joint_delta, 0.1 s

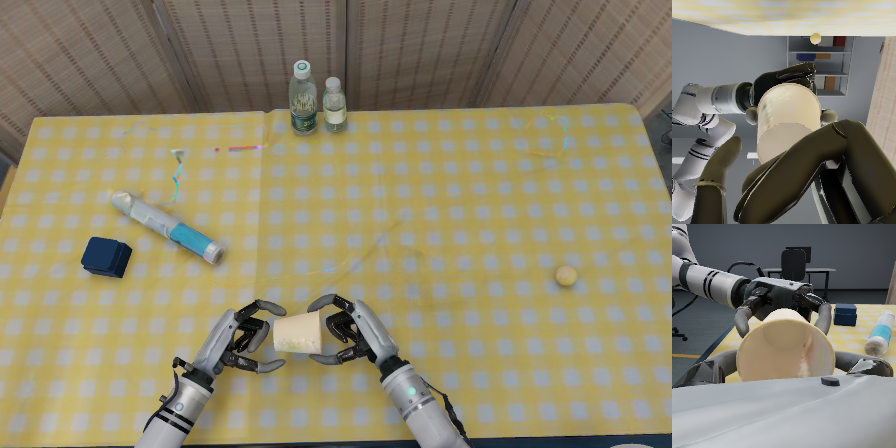R joints 29 -114 14 -80 -78 55 25, 338 29 112, -6 100 3, 100 6 0, 67, tips -17 87 131, -25 143 137, -30 87 92, -42 91 72, -59 88 68. L joints -13 -106 -17 -75 103 54 -41, 332 89 114, 4 -100 2, 100 4 -1, 71, tips 9 80 132, 24 139 140, 32 81 94, 39 80 74, 53 87 60. Camera 204 -10 872, 40 1 -92, -1 -100 -1

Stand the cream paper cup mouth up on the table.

R500500500500500500500497 L498543513521518521451509t500499501i500501500
